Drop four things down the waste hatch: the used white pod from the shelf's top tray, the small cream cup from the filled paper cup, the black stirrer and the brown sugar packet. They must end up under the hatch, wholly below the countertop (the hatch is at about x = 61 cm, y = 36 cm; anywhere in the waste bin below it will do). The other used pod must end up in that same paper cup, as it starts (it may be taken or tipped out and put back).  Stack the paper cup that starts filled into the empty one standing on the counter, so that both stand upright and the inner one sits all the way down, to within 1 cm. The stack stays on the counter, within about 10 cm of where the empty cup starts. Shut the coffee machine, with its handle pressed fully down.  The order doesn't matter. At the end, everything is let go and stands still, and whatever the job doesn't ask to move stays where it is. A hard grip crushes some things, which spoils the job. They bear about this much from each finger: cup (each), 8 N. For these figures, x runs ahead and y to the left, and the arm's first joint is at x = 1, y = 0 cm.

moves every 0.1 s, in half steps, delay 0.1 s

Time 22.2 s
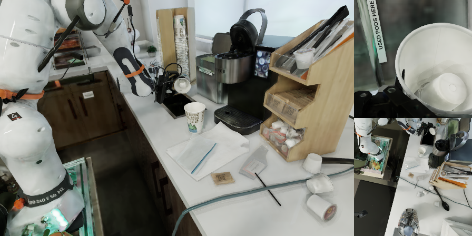C529 R501591508585526546473596497076e426491398

R501462476442494506500
R499464472442494506500
R497468470444492507500
R497472470444492507500
R499474469444492507500
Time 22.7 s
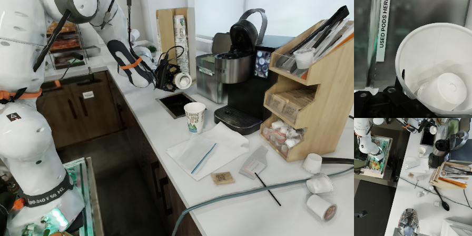C529 R502586505583543537471588464076e424487393

R500466457446490504500
R500458444448486503500
R502452428450482499500
R501450410450482499500
R497454395452482501500
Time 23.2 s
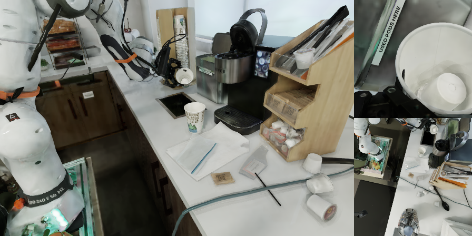C529 R505580499581552528475573436076e422484388

R494456390452484501500
R491456387453484499500
R489456386454484500500
R488458387454484500500
R489458386454482500500
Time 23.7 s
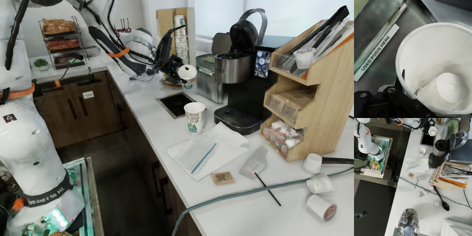C529 R507573483580557520484553417076e416478379

R489460386454482500500
R489460386454482500500
R491464387454484500500
R491468387456484499500
R492476388463484499500
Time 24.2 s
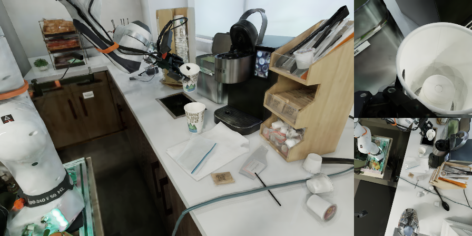C529 R509567466580559512494528404076e409473369

R494480387468486498500
R495488385473488499500
R496490386477488497500
R496492394480488497500
R495492405481488495500
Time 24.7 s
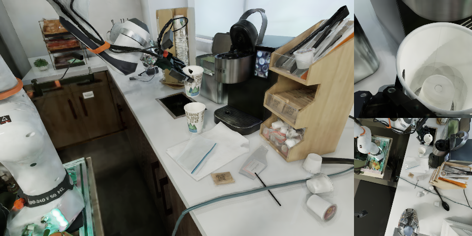C529 R512565449580559508500513401076e403471361

R492494418482490497500
R488492443487492497500
R488492453490492500500
R490492460491492498500
R493492460491492498500
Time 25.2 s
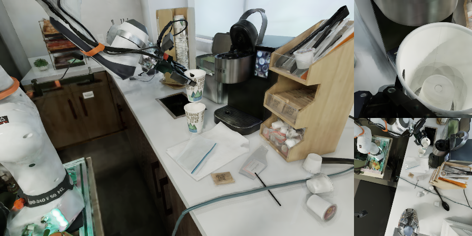C529 R513565439581558506504506400076e399470357

R495494461491494498500
R494494462493494500500
R491492466493494500500
R493492467493494500500
R493492467494494498500
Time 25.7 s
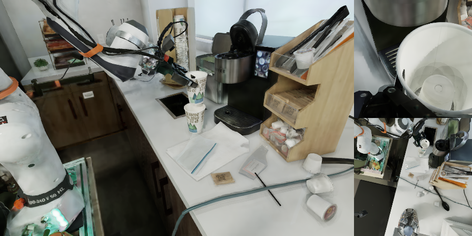C529 R513566435581558506505502400076e398470355

R491492473496496499500
R489492479
R489492484
R490492487
R490492487
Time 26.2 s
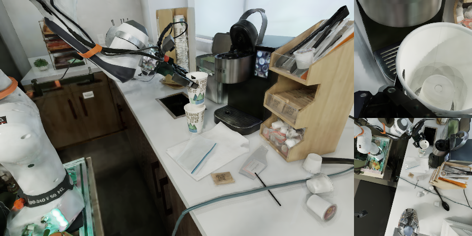C529 R514566433582557506506501400076e397470354

R490492487
R490492487
R492494491
R494496495
R496500499
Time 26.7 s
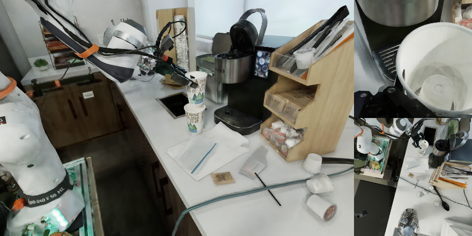C529 R513564431582557506507500400076e395470353

hold
R500504503
R502504504
R502502504
R502502504
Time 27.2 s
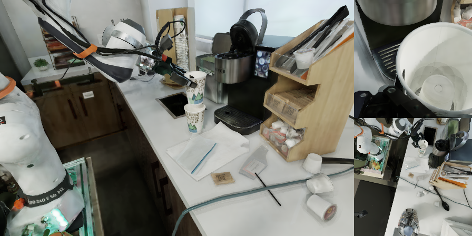C529 R512564431582557506507500400076e394470353

R503502502
R503502502
R504502501
R503502502
R503502502
R503502502
R503502502
R503500502
R503500502
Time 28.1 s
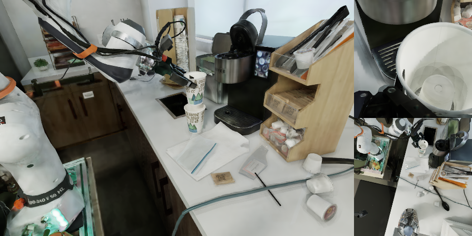C529 R512565431581558506507500400076e394470353

R503498502
hold
hold
hold
hold
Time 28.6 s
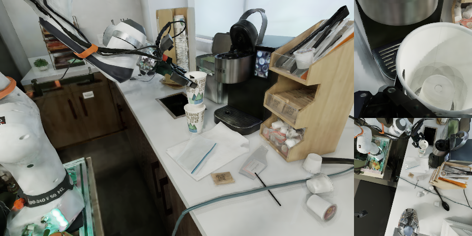C529 R512565432581558506507500400076e396470354

hold
R496520499
R492540501
R492560501
R491572498
R494554495
R495550496
R495542496
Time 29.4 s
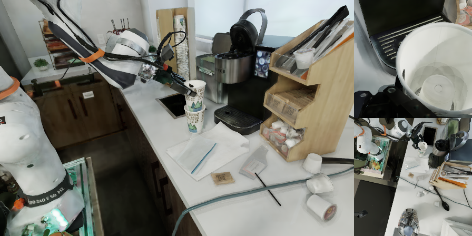C529 R511575432580559506508499400076e400471357

R495538496504502495500
R495528496504502495500
R495526496
R497522498504500495500
R497520498504500495500
